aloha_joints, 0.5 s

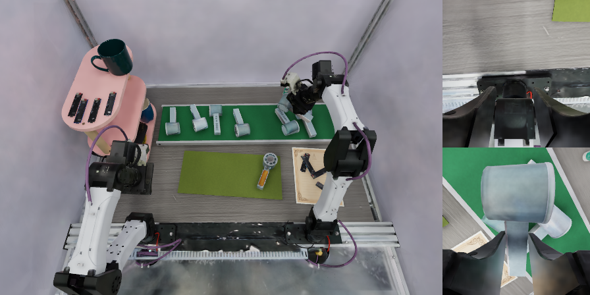R joints -2 114 108 -58 -21 -54, 466 -280 174, 41 35 -84, 81 -56 16, 27. L joints -4 46 58 -81 -1 -2, 116 298 185, 34 -2 -94, -5 -100 0, 46. Camera -166 16 966, 49 2 -87, 0 -100 -2
[-0.076, 0.806, 1.005, -1.419, -0.009, -0.030, 0.52, -0.029, 1.991, 1.880, -1.009, -0.369, -0.950, 0.31]

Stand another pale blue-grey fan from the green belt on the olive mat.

[-0.076, 0.806, 1.005, -1.419, -0.009, -0.030, 0.52, 0.259, 1.880, 1.625, -0.603, -0.566, -1.278, 0.14]
